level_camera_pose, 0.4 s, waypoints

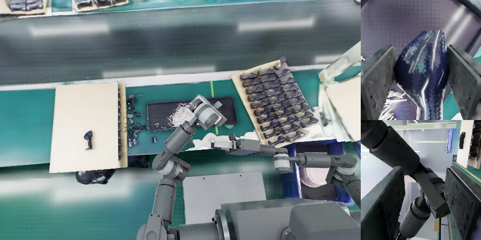R 151 953 159, -98 -19 6, -19 98 1, 32. L 180 1078 340, 40 90 19, 64 -13 -75, 37. Camera 1139, 0 96 27, 100 0 0
R538738290402481506481598501032 L545769335540590519564487425037

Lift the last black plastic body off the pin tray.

R538738290402481506481598501030 L535759330568569526571448453026
